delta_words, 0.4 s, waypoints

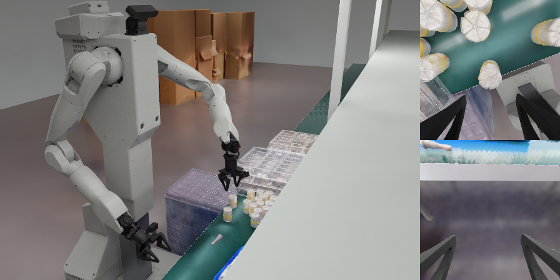R -197 1008 1362, 81 39 -43, -46 -1 -89, 90. L 103 851 1673, 3 100 -5, -77 -1 -64, 67. Base. Camera 955, 0 34 94, 100 0 0

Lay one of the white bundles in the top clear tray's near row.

R right 0 tipaway 0 close 1 L right 14 down 4 near 8 tipaway 0 close 1 B500500500
